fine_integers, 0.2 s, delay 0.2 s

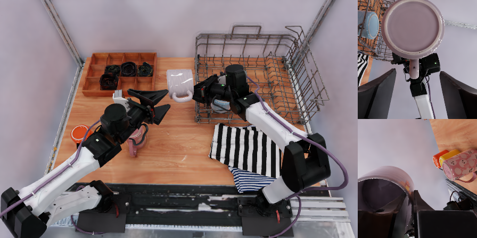R 351 -7 260, 45 83 -33, -36 -17 -92, 7. L 272 66 323, 84 -53 -10, 14 5 99, 68. Camera -166 -1 948, 50 3 -86, 2 -100 -2
35100,-737,26036,-17868,6850,-1732,729,27230,6590,32257,14493,9157,6745,6802

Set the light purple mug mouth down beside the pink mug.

35099,-737,26037,-17868,6850,-1732,0,28424,4558,32108,14596,9433,6288,6832
